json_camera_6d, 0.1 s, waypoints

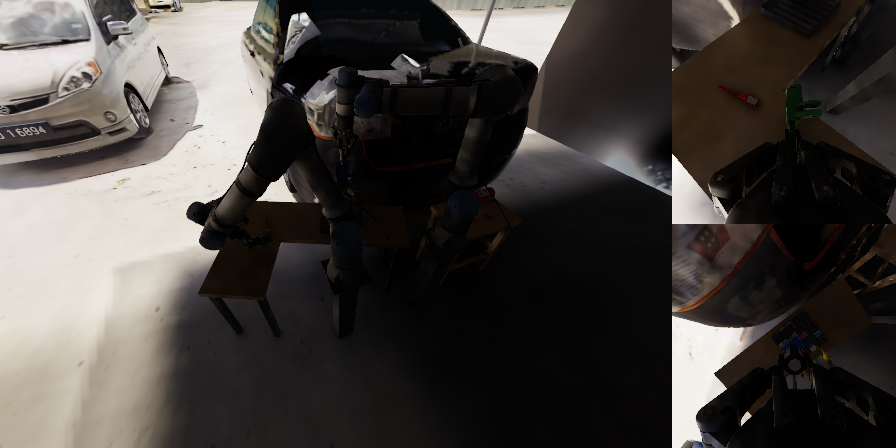R 33 -338 1108, -2 65 76, 77 49 -40, 33. L -381 80 1130, 41 41 81, 59 56 -58, 9. Camera 1448, 0 -70 -71
{"right": {"position": [0.033, -0.338, 1.108], "rotation": [0.635, -0.576, 0.515, 0.772, 0.492, -0.401], "gripper": 0.033}, "left": {"position": [-0.381, 0.080, 1.130], "rotation": [0.693, -0.721, 0.008, 0.590, 0.561, -0.580], "gripper": 0.009}}

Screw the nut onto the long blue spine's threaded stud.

{"right": {"position": [0.034, -0.338, 1.110], "rotation": [-0.031, -0.759, 0.650, 1.000, -0.023, 0.021], "gripper": 0.000}, "left": {"position": [-0.381, 0.080, 1.131], "rotation": [0.692, -0.722, 0.008, 0.590, 0.560, -0.582], "gripper": 0.000}}
